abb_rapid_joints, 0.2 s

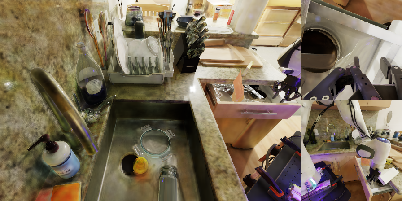R joints -7 28 -35 -135 39 153 -149, 339 -362 100, 0 0 -100, -96 29 0, 42. Camera 277 616 650, 58 -45 -68, -59 -81 3
MoveAbsJ [-7.1,28.3,-35.0,-135.1,39.0,153.5,-149.1], vmax, fine, tool0;
g_MoveTo 41.6;

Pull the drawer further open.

MoveAbsJ [-6.8,27.4,-35.0,-136.7,39.1,154.4,-149.4], vmax, fine, tool0;
g_MoveTo 41.7;
